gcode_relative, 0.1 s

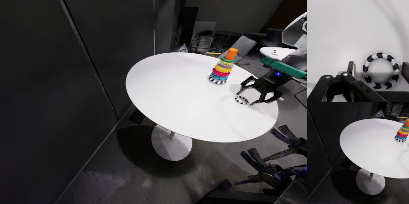R 465 -76 18, 10 49 -86, 98 -19 1, 78. Camera 348 501 364, 62 -30 -73, -43 -90 1

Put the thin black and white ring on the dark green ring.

G91 G1 X0.6 Y-0.1 Z-0.3 A0.0 B0.0 C0.0 S77.6
